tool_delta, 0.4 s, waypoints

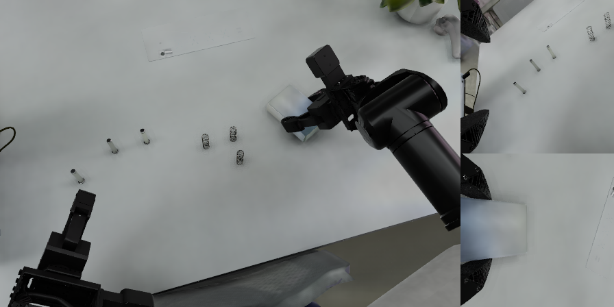R 154 871 509, -40 81 42, 73 1 68, 77. L -258 679 194, -19 69 70, -44 58 -69, 92. Camera 888, 0 91 42, 100 0 0

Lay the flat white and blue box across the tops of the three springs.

R498502499500499499478 L500500500500500500500
